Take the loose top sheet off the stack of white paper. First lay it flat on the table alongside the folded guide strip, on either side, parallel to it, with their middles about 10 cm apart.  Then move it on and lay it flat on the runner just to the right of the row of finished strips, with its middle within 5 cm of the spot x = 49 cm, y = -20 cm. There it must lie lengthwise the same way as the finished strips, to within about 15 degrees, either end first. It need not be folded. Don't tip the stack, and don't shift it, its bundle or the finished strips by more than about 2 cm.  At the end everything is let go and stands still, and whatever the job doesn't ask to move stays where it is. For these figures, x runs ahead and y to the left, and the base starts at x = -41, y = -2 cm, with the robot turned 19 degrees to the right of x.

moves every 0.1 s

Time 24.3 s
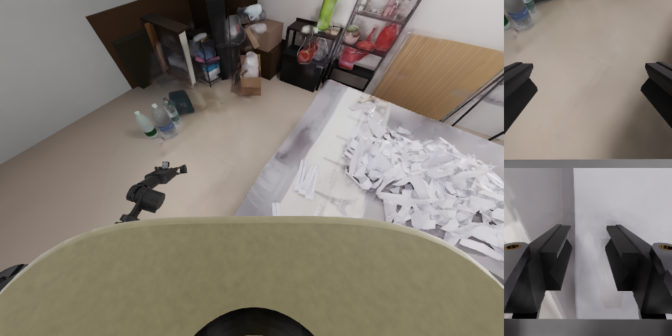C558 R659752280517598511557499418029e634626214 L399693374498567574600500502079e397637238 E500558

R500498500500500500494
R500499500500500500472
R500500500500500500477
R500500500500500500488
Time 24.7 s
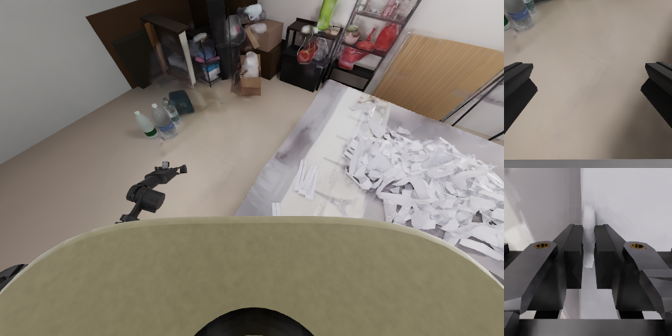C558 R659752281517598512557500418008e634626214 L399693374498567574600500502079e397637238 E500558

R500500500500500500492
R500500500500500500492
R500500500500500500492
R492480505500492500492
R483461510500484500492
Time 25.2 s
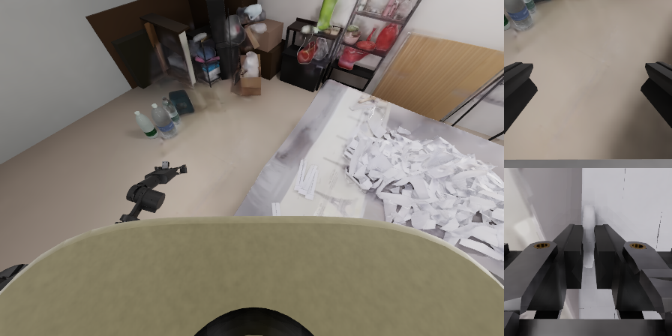C558 R656746283516598513563500423008e636624212 L399693374498567574600500502079e397637238 E500558

R473461513500481500492
R467467517500481500492
R463470520500482500492
R462471521499482499492
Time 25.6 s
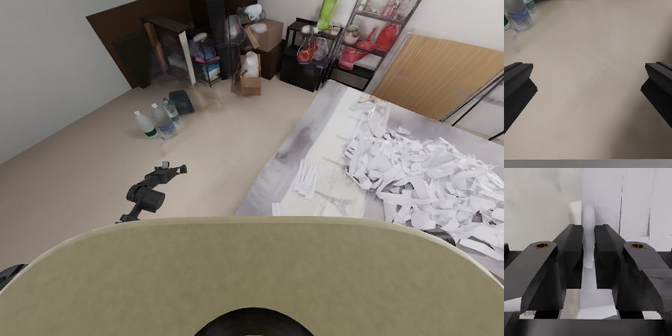C558 R642732289512598516582499442008e641620210 L399693374498567574600500502079e397637238 E500558

R478484512500489500492
R495495505501497500492
hold
hold
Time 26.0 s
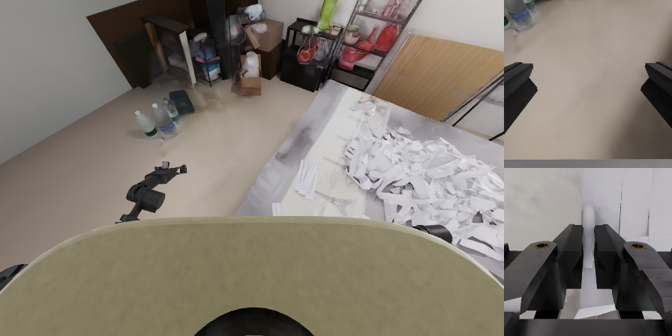C558 R638729293512598518585499448008e642621212 L399693374498567574600500502079e397637238 E500558

hold
hold
R494505502499499500492e495505504
R476518507498496501492e480515512
R449530516497491502492e462527523
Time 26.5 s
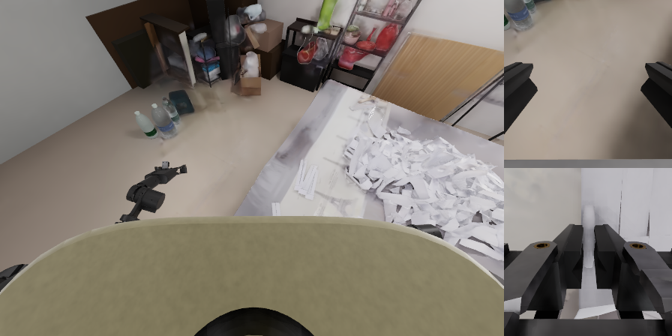C558 R631735292510598515588498452008e636625216 L399693374498567574600500502079e397637238 E500558

R419535528497485503492e446532536
R394528542498479503492e436530548
R381514553501474502492e433522555
R385499557503471501492e438512554
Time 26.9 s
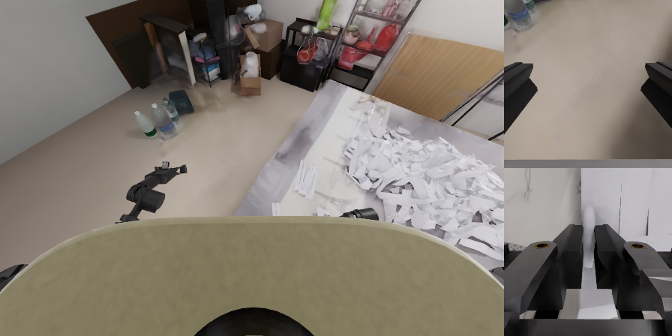C558 R588745309503599515599500484008e612635233 L399693374498567574600500502079e397637238 E500558

R405489550504474500492e450504545
R440488533504484499492e469500528
R477494514502494499492e488499511
R496499503
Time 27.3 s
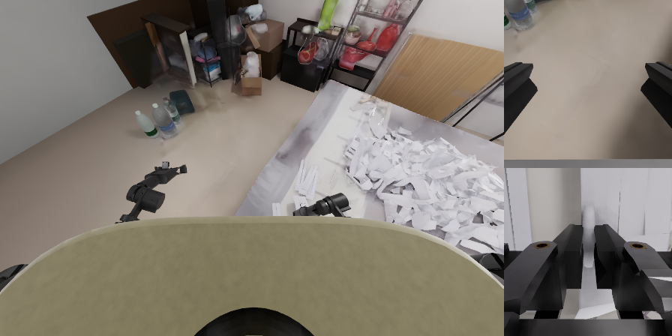C558 R567741321500598520600500503008e599636245 L399693374498567574600500502079e397637238 E500558

hold
hold
hold
R495503500
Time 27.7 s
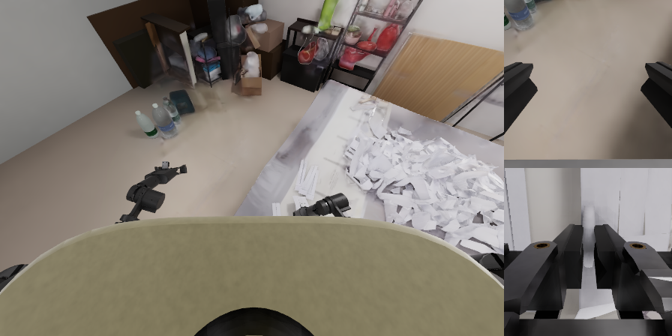C558 R567742321500598519600499503008e599636245 L399693374498567574600500502079e397637238 E500558

R490507500
R487507501
R488508500
R488508501
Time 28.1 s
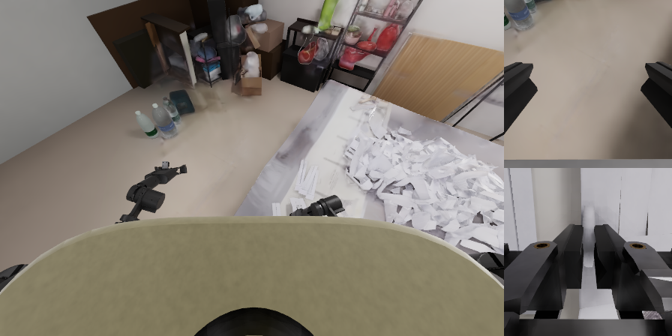C558 R562746319500598518600499503008e595635246 L399693374498567574600500502079e397637238 E500558

R488507501
R487507501
R491505500
R494507500
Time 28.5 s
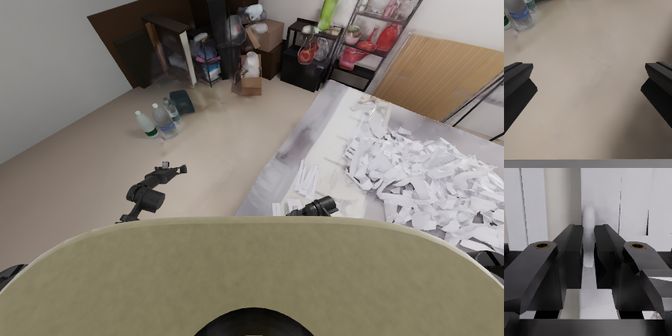C558 R558749319500598518600499504008e591635248 L399693374498567574600500502079e397637238 E500558

R494511501
R494512501
R494510501
R495509501
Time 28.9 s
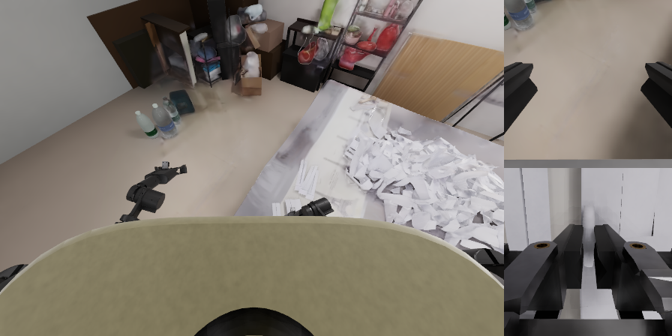C558 R556753319500598518600499504008e588634250 L399693374498567574600500502079e397637238 E500558

R495508501
R496507501
R496507501
R497506500
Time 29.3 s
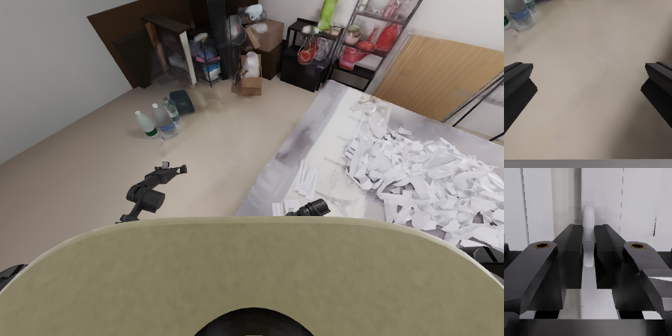C558 R554756319500598518600499504008e586634252 L399693374498567574600500502079e397637238 E500558

R497505500
R498504501
R498504501
R499504501
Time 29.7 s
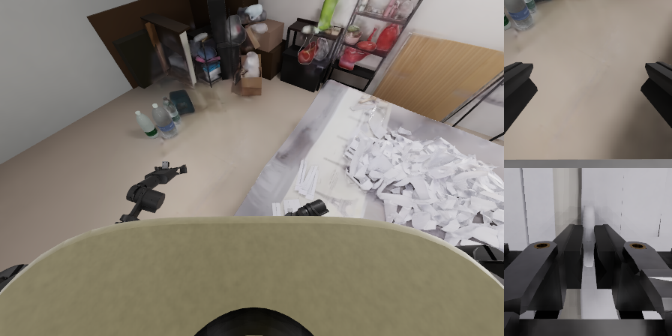C558 R553758319500598518600499504008e585633254 L399693374498567574600500502079e397637238 E500558

R499504500
R499502501501500501522
R500500500501500501522
R500500500500500500519
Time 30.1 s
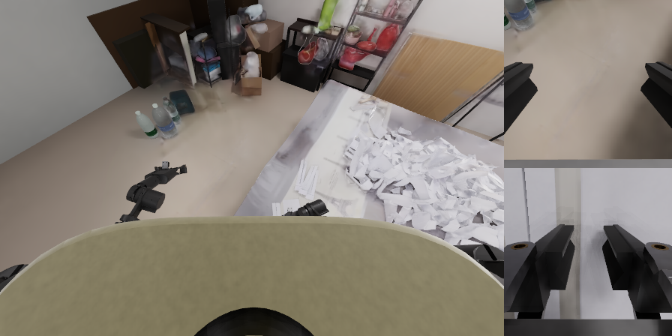C558 R553759321499598520600500504027e585633254 L399693374498567574600500502079e397637238 E500558

R500500501500500500505
hold
hold
hold
